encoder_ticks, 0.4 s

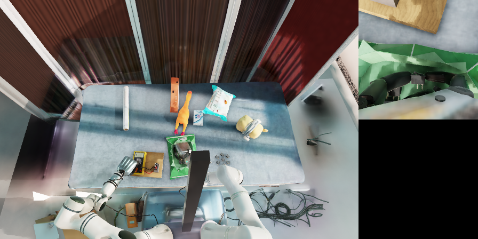R joints 82 -114 4 -62 -8 48 -21, 463 35 13, -11 49 -87, 98 20 -1, 18, tips 5 97 110, -8 117 140, -16 79 91, -33 80 78, -49 78 65. L joints -31 -78 5 -78 89 53 7, 376 281 39, -2 -28 -96, 92 -39 9, 0, tips -13 100 107, 5 104 142, 11 79 90, 26 80 78, 42 87 67. Camera 51 23 1303, 45 -2 -89, -5 -100 -1
2981,756,2089,1340,1959,2600,1811,18,5,97,110,-8,117,140,-16,79,91,-33,80,78,-49,78,65,1690,1158,2110,1161,3062,2652,2125,0,-13,100,107,5,104,142,11,79,90,26,80,78,42,87,67

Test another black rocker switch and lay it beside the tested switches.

2989,781,2094,1300,1971,2616,1800,0,5,97,110,-8,117,140,-16,79,91,-33,80,78,-49,78,65,1690,1158,2110,1161,3062,2652,2125,0,-13,100,107,5,103,142,11,79,90,26,80,78,42,87,67
